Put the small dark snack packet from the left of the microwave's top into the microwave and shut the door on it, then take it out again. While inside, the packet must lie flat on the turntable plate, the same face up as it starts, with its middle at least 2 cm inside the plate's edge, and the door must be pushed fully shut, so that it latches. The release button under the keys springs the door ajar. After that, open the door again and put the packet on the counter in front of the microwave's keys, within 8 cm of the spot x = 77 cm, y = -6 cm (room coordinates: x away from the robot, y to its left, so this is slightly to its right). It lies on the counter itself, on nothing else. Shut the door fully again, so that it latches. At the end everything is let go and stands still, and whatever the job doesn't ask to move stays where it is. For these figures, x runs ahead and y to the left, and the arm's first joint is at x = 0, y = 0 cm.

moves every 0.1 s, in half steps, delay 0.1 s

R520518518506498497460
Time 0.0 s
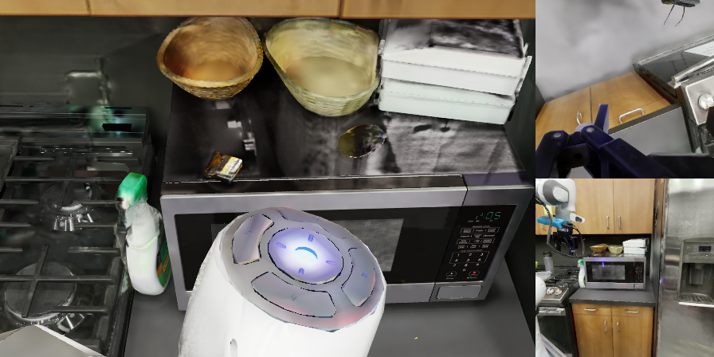C545 R488634291481598504407481532089e472574172

R541534536511496493460
R570562561517492490460
R583572576521490488460
R590580583525488486460
R589580581526488484460
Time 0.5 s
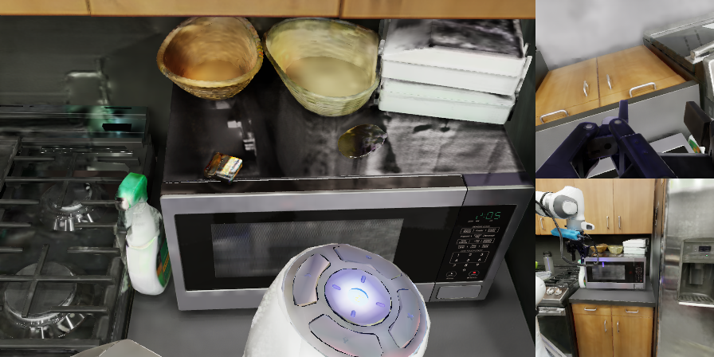C545 R503646304488598517404484523051e475570180

R591576581526490484460
R590576583525490486464
R590578583525488486474
R586578585525488486484
R575568576523490488495
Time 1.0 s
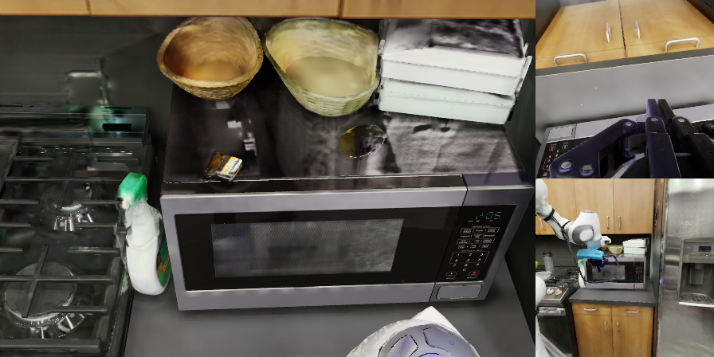C545 R524664323498593536401493512006e483563197

R568558569521492490500
R546536545513494495500
R528522527508496497500
R507504511
R502502504
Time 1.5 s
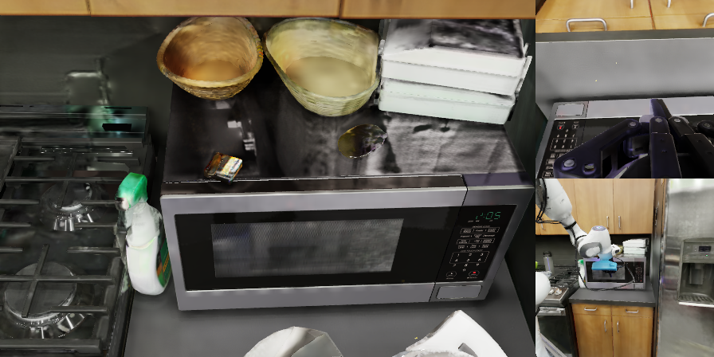C545 R538677337502587549400500505000e493561219

hold
hold
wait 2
R518518520502500500500
R534534540504500500500
R554554562508498499500
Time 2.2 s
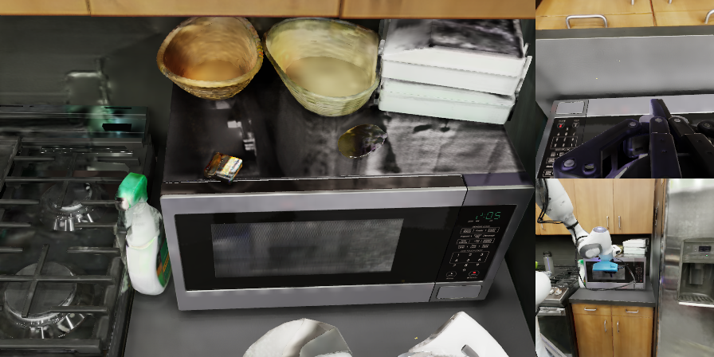C545 R541679339502586551400500505000e493562224

R539538550508498499500
R549546559510498501500
R563560572512498501500
R581580594514498501500
R579582598514498499500
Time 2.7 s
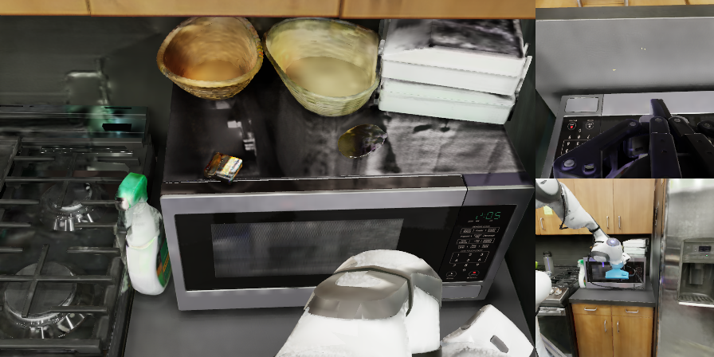C545 R555693355502582557400500504000e494571251

R573570594514498499500
R575570592514498499500
R579576592514496499500
R577574594514498499500
R575570592514498501500
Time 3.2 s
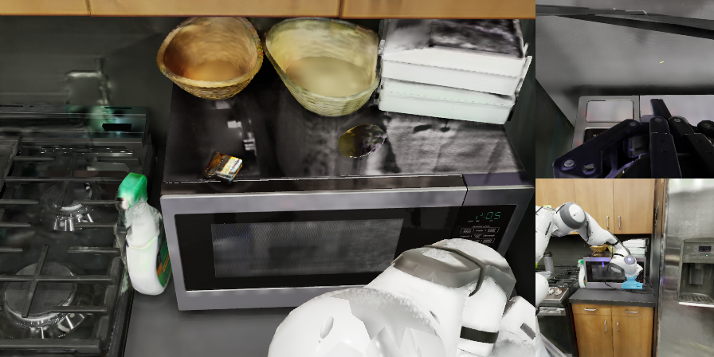C545 R574713378501575566400500502000e503594277

R558556582510498501500
R545540575508500501500
R524516567
R508506563
R504502545
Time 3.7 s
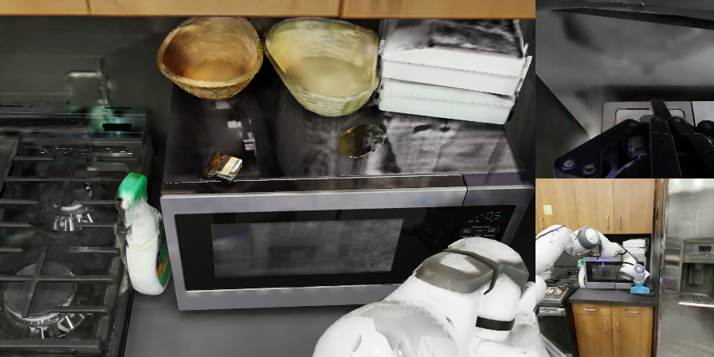C545 R585724396500571571400500501000e512617287

R503500530
R504498520
R502498522
R502498516
R501498508
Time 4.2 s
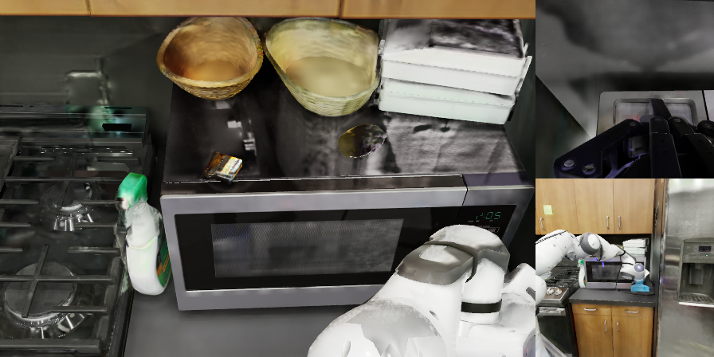C545 R585725403500571570400500501000e512623288

hold
hold
R500496502
R500496502
R500496502
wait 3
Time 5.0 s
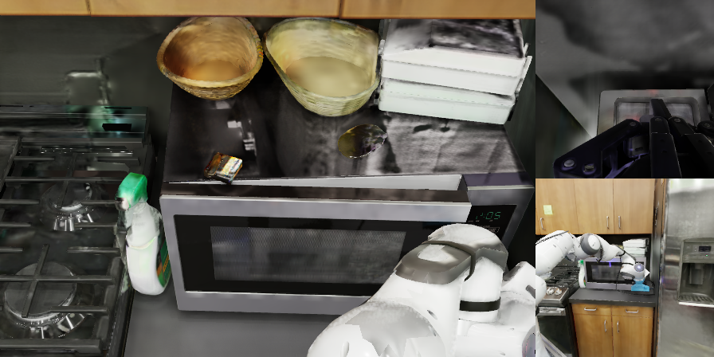C545 R585725404501571570400500501000e512623288

hold
R501492466
R503484430
R497440411498496500500
R488404418496494500500
R477374446494494499500
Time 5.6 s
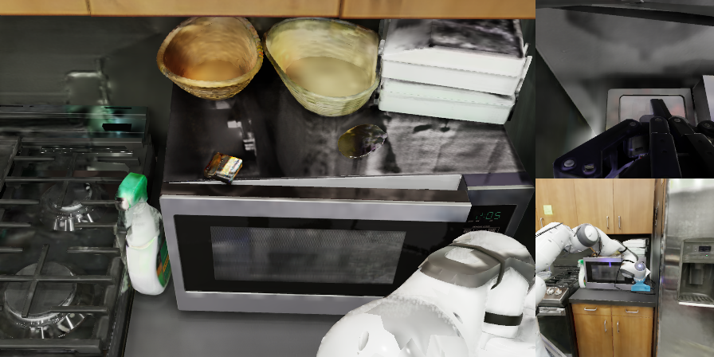C545 R586720394500571571400500500000e512613285

R472372461492494501500
R470374477490492501500
R474372477490492499500
R472370481490494499500
R469370485490494501500
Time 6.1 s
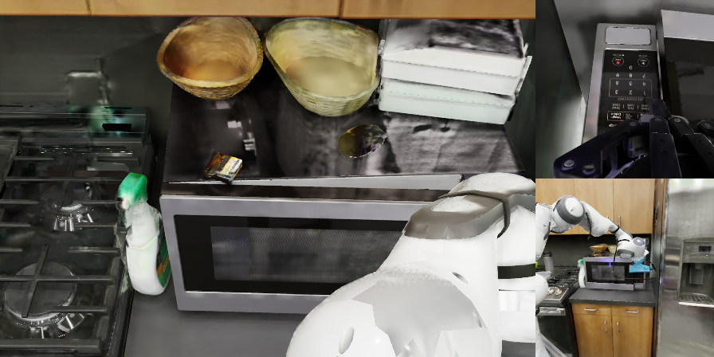C545 R580680386496574567400500493000e504587270

R467374493490492501500
R468374497490492499500
R469410529492496499500
R468444559494498499500
R478496586
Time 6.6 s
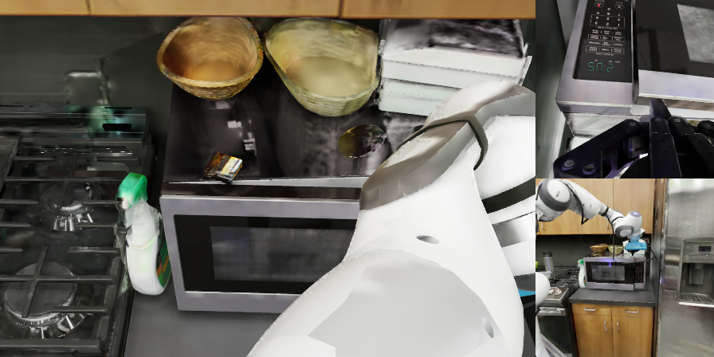C545 R571649387492578562401500487000e499576260

R485514595
R491516575
R492510558
R499504526
R503504508
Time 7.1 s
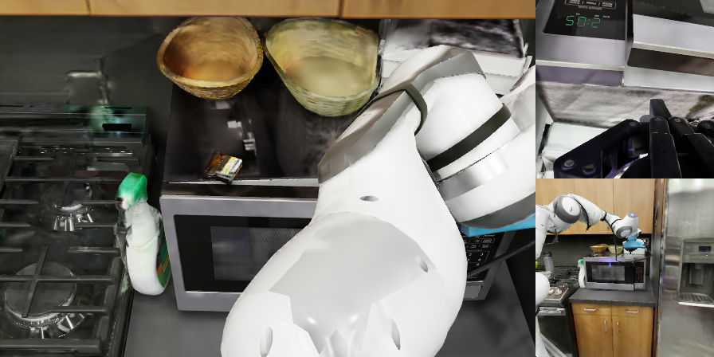C545 R566649408492579561401500487000e500588273

R504506496
R502504498
R500504498
R502504498
hold
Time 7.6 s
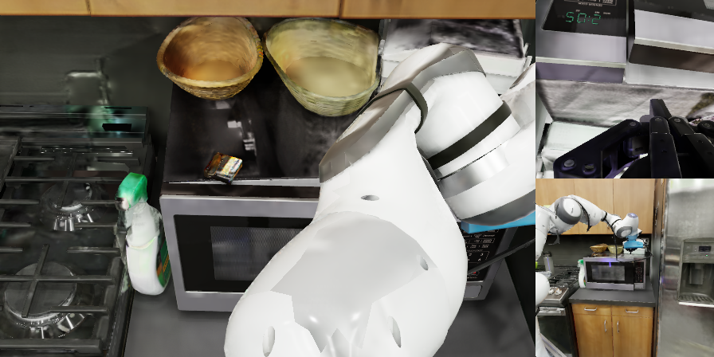C545 R566650408492579561401500487000e501589273

hold
hold
R500514500
R500528502
R500534496
R503530488
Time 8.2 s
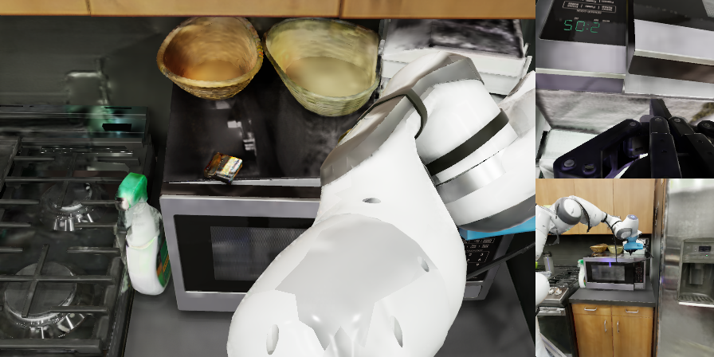C545 R566652408492579561401500487000e501589274

R502524478
R500522476
R498522476
R499524474
R495514453500496500500
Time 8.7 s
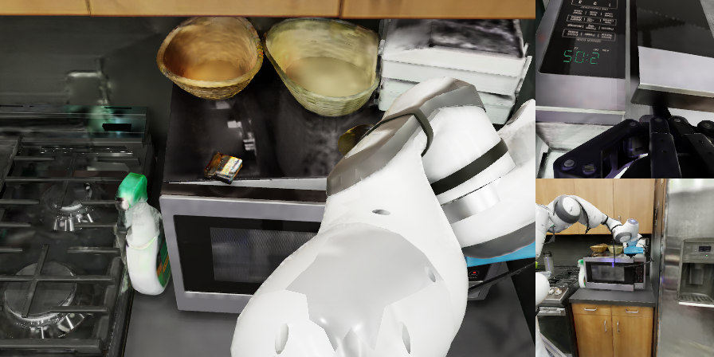C545 R567660403492579561401500487000e500586271

R488504433500490500500
R472498415500488500500
R461500410500488500500
R436502413498484500500
R420502414498480500500
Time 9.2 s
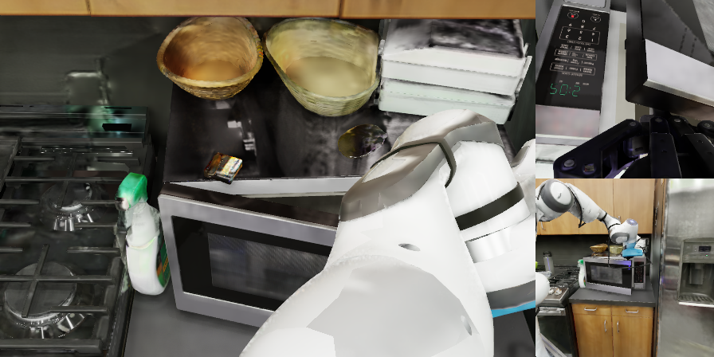C545 R560661385486579560403500477000e498576258

R403500418498478500500
R397502420498478498500
R390502433496480498500
R391502445498482500500
R397502462498482500500
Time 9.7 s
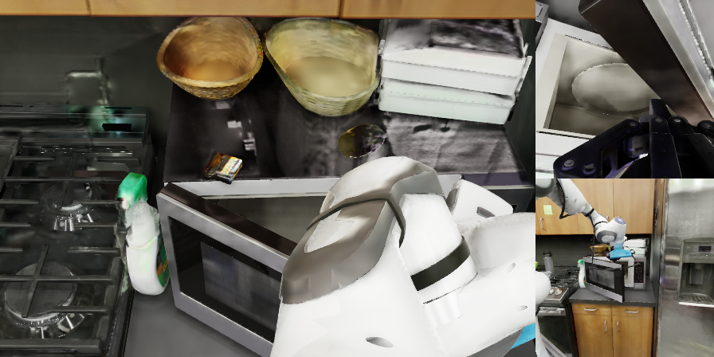C545 R534661366475580554409500458000e494565238

R400504470498484500500
R399502484498486498500
R398500490498486498500
R404502493498484500500
R414502492498484500500
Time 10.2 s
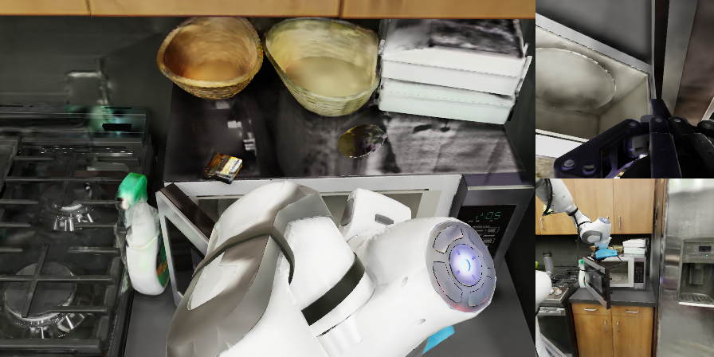C545 R507661361468581549417501444000e491562228

R431502491498490500500
R439500490498496500500
R443500488498496500500
R443500486500494500500
R447500489500494500500
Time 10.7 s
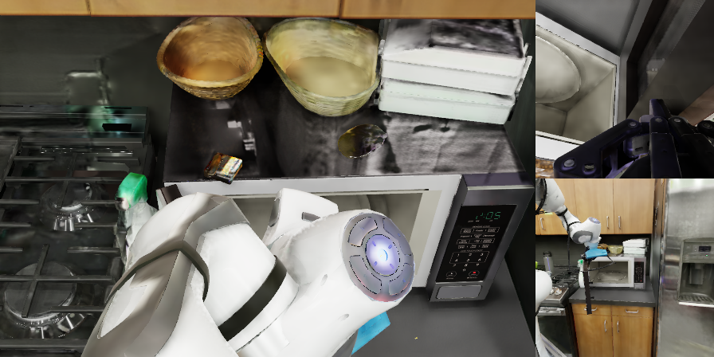C545 R491661359464582545422500438000e489562225

R453500489500496500500
R477500494
R494500497
R506502499
hold
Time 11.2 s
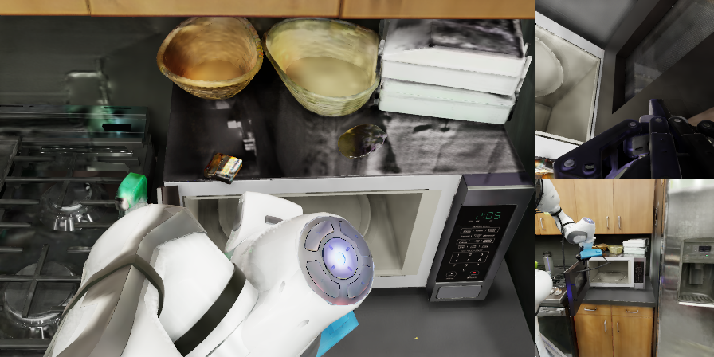C545 R482661358463582544424501435000e489561223

hold
R505476515500496502500
R505450529502492504500
R510424559505484509500
R515424576507480511500
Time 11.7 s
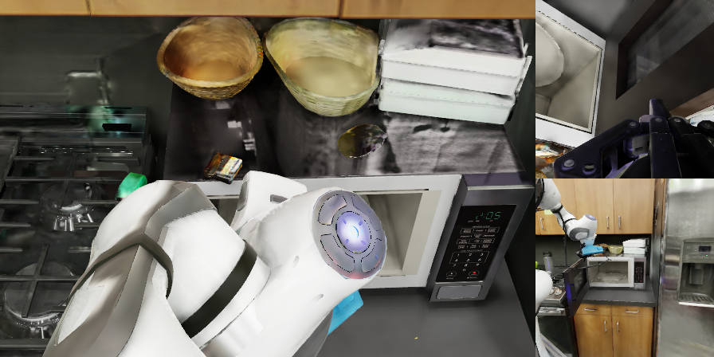C545 R482654361460580544427501432000e489562226

R522454605509476515540
R522482621512474517540
R525502631512472519540
R523496631512472519540
R521486615510474519540
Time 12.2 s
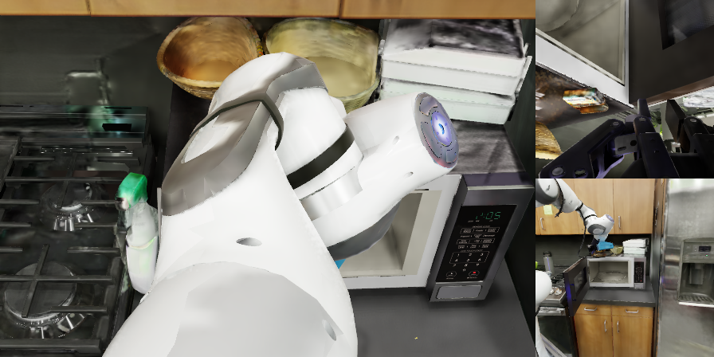C545 R488646388440570540444499417027e490570251

R520490600510478517540
R511494569507484511539
R507494549505490507529
R500494520502496502520
R499496508500500502511
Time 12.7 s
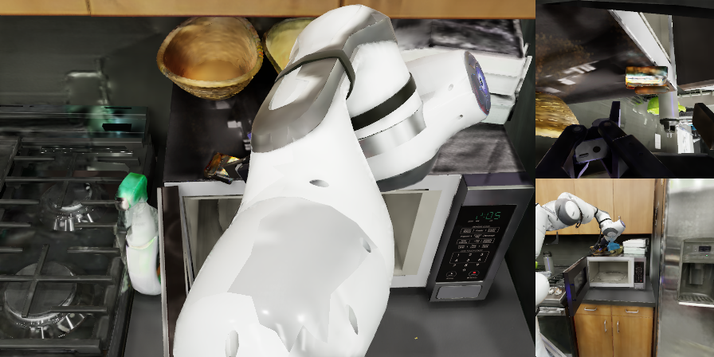C545 R491644407428561534457500410074e496587273

hold
hold
hold
R477520512
R454540522
R453546526
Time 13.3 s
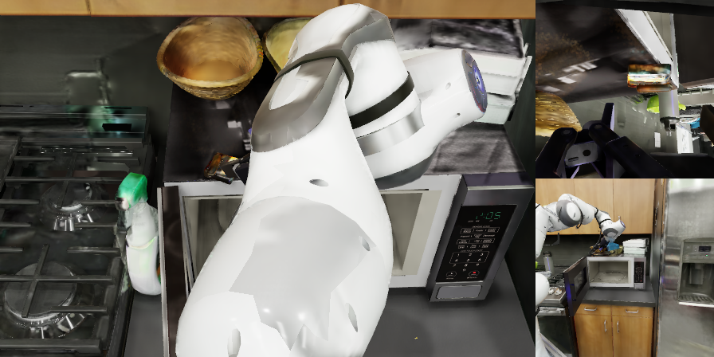C545 R489646408428560534457499410080e496588274

R470536519
R491520507502500500460
R493524505502500500460
R493520505500500500460
R498508504500500500460
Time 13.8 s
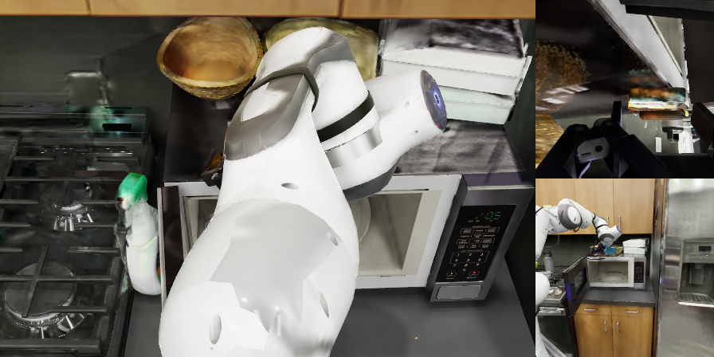C545 R483655411428561534457500410062e494591276

R502496502500500502460
R502498500500500502460
R500500502500500500460
R498500502502500500460
R500502502500500500460
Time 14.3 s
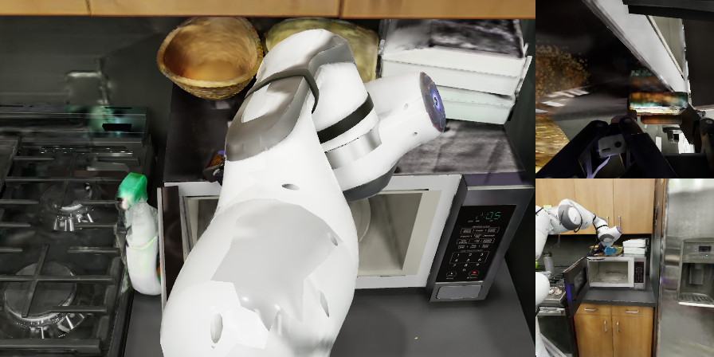C545 R483655411428560534457499410043e494591277

hold
hold
hold
hold
R509470493500502500490
R521442486500504500490
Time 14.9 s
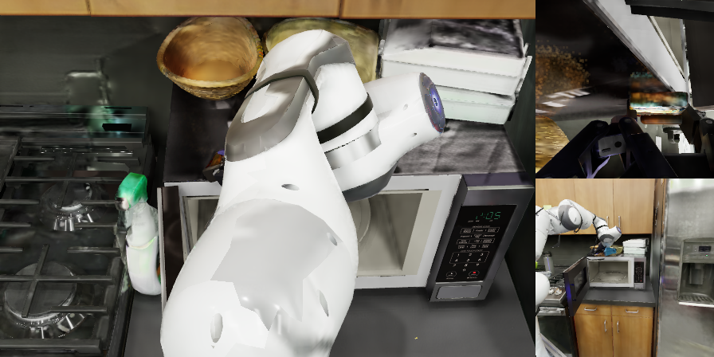C545 R483654412428560534457500410043e494590275

R559446450500522498490
R588476420498540498490
R600514401500550498490
R591518408500548498490
R581562434500546498490
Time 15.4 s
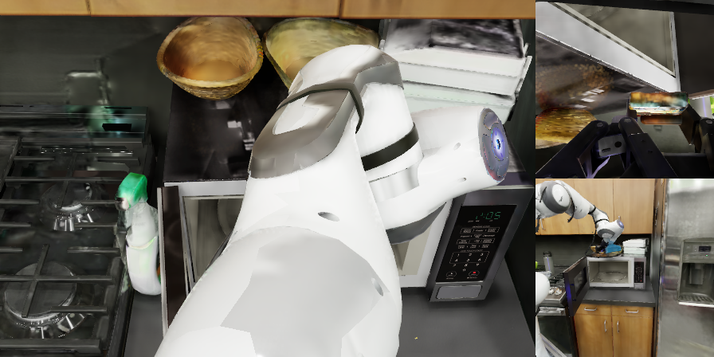C545 R500646399439561550436499423043e494575260

R569598448500542498490
R548630477502538498490
R537630496502534500490
R525632516502530500490
R520636526502528500490
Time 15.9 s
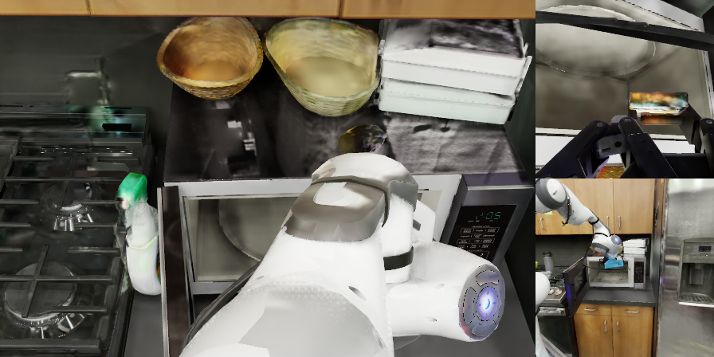C545 R517674389463562570411499454043e493574257

R511622553504532498490
R505612573504534498490
R496584600502534498490
R491566614502534498490
R494538608502526498490
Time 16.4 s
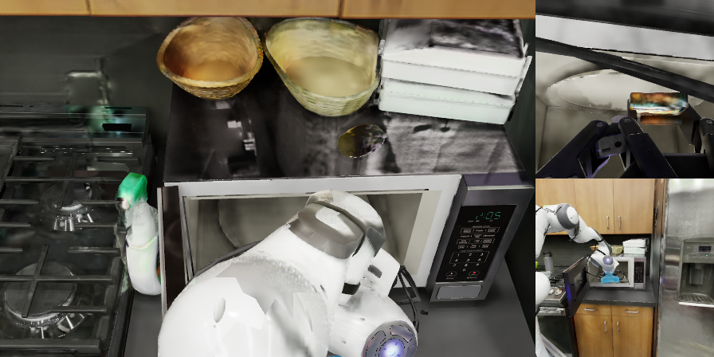C545 R519703405484560578402499481043e491592277

R493534588500516498490
R501526568
R504520563
R498520540
R500518520
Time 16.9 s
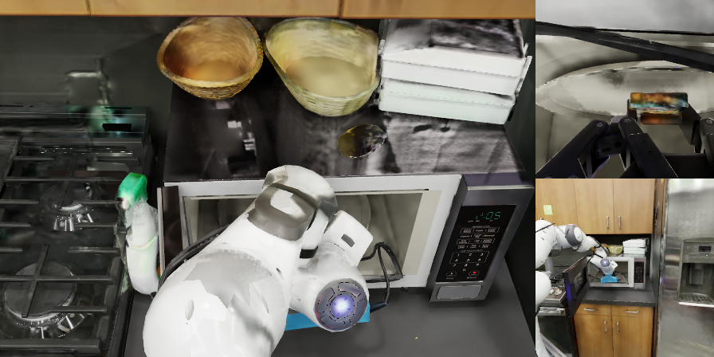C545 R517711425492560580400500490043e488611289

R501516506
R502516504
R500512502
R502504502
hold
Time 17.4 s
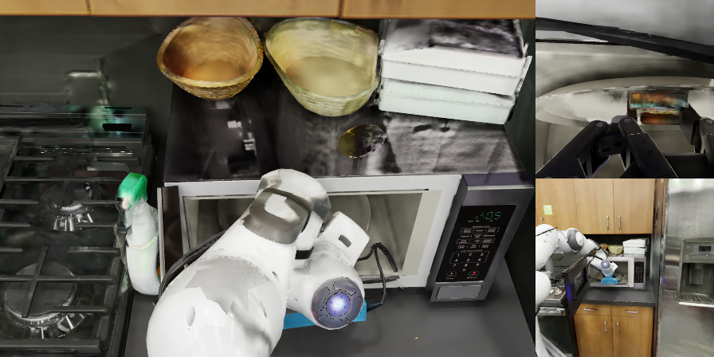C545 R517714427492560579400500490043e488616291

hold
R500500498500500500526
R500500498500500500526
R502482482500500500526
R503464466500500500518
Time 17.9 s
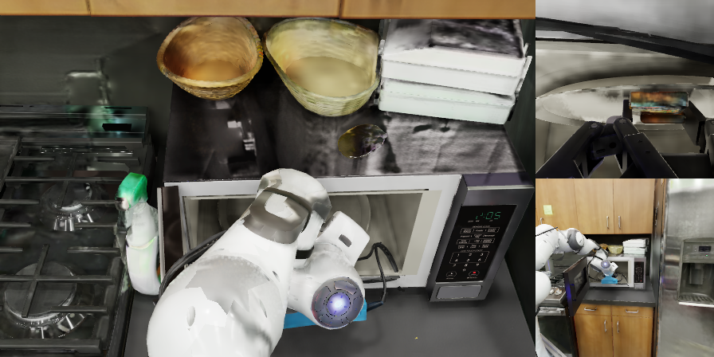C545 R517714427492560579400500491054e488614290

R507450430500500500509
R507452406
R502452376496482500460
R497440369494466499460
R489422370492456501460
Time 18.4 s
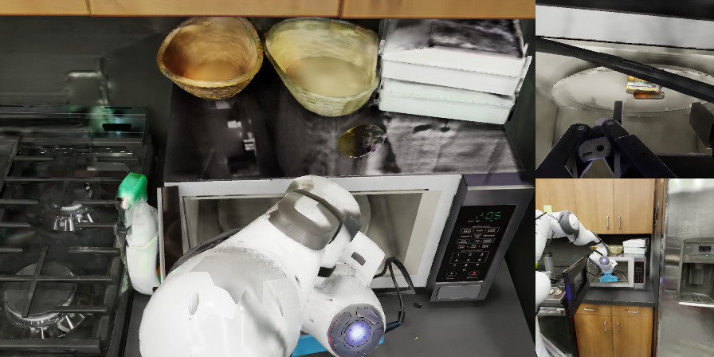C545 R518702406488561578401501483060e489594278

R484414380490454501460
R469396407484462496460
R465384428481474492465
R455374445481478490475
R451380443481478492485
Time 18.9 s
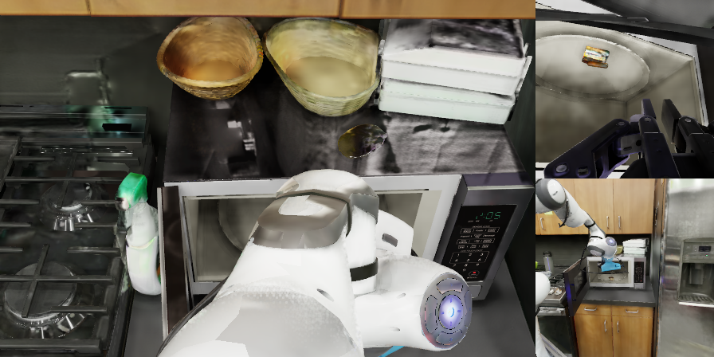C545 R512675383466570564412501452010e491571253

R444392438483480492495
R430400439485482492500
R402422438487484493500
R391436439489486493500
R378464448493492493500
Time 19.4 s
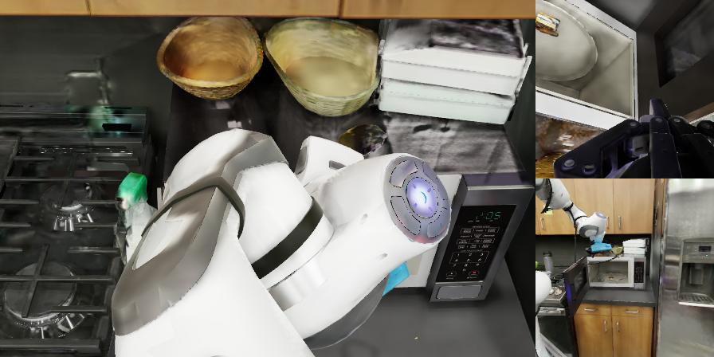C545 R493649369461579548422500437000e489563230

R370482457496496496500
R370508469
R378518476
R425546485
R467572493
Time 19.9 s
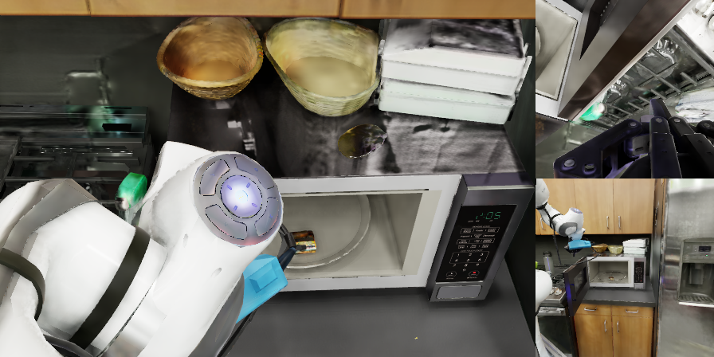C545 R460647360461581545425500434000e486561220

R504578498
R504562502
R500524500
R502508498
hold
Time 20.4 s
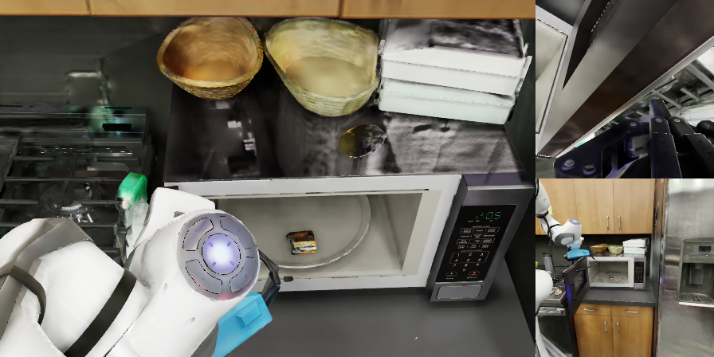C545 R459661360462581545424501435000e484562225

hold
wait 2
R510500499
R520498502
R530498503
R530500503
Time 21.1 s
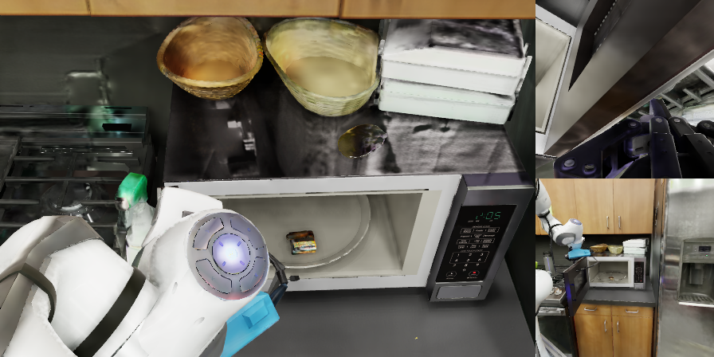C545 R462661360462581545424501435000e485562225

R546500502500504502500
R566502502500510500500
R584502500500510500500
R585502498498510500500
R580500502498508500500
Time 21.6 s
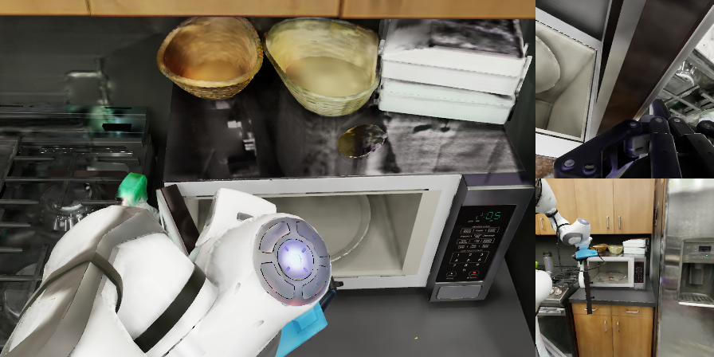C545 R477661361464581547420500440000e487562225

R580500508500508498500
R583502514502510500500
R587504518502514500500
R604502528504518502500
R613502535506522503500
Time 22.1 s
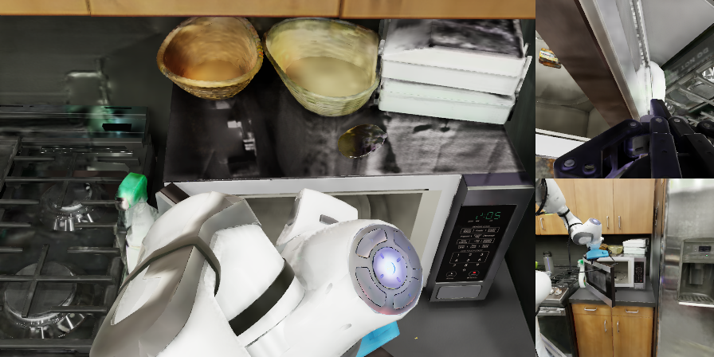C545 R499661363470580551414500449000e489562228

R615502541508522503500
R612502545506522503500
R606502546506522503500
R608504549506522503500
R604506550508522503500
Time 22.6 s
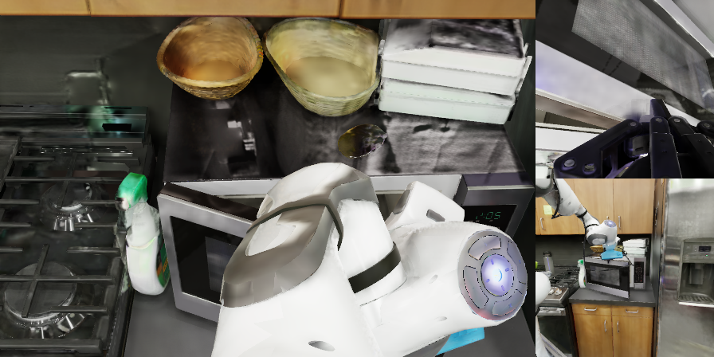C545 R528661373479576561405500468000e492565239

R599506554508520501500
R597506556508520501500
R595506557508520501500
R578506550506516501500
R560504544506512501500
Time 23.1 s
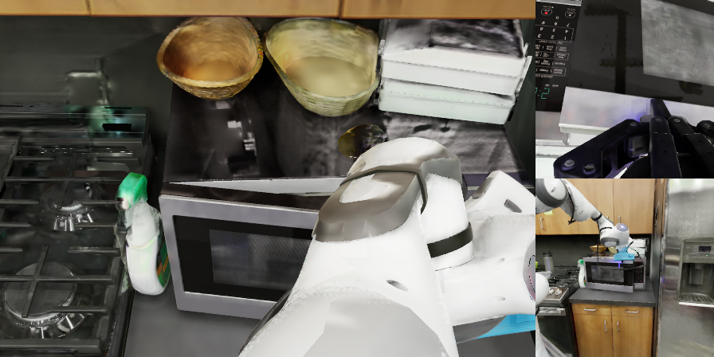C545 R551662384490572568401500485000e496571253

R529500535502506502500
R513500529
R501502526
R500502524
R500504522
